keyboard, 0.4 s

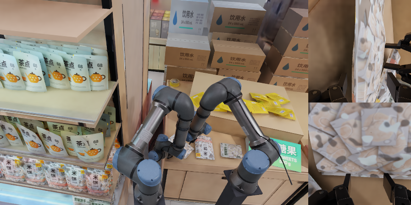R 349 1307 1074, -2 100 -2, -74 0 67, 49. L 253 1305 987, 66 48 57, 36 -88 32, 60. Camera 1165, 3 64 77, 100 -5 0

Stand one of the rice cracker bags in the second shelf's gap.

L> d2 w4 x1
